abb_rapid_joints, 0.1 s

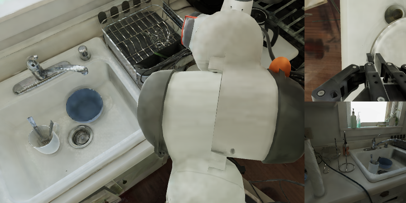R joints -27 17 -41 -119 9 121 35, 209 -484 68, -13 15 -98, 95 -28 -17, 8. Camera 106 34 816, 28 -36 -89, -78 -63 0
MoveAbsJ [-26.7,17.1,-40.5,-119.0,9.3,120.9,35.2], vmax, fine, tool0;
g_MoveTo 7.7;

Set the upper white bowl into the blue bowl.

MoveAbsJ [-27.7,6.3,-41.7,-128.6,13.1,129.4,30.7], vmax, fine, tool0;
g_MoveTo 0.2;
